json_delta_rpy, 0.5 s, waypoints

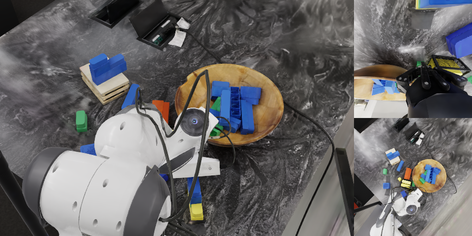R 409 37 40, 35 21 -91, -49 87 1, 0. Camera -258 -250 1070, 58 27 -77, 43 -90 0

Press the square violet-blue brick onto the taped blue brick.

{"arm": {"position": {"x": -7.9, "y": -3.5, "z": 0.6}, "rotation": {"roll": 0.1, "pitch": -0.4, "yaw": 0.9}}}
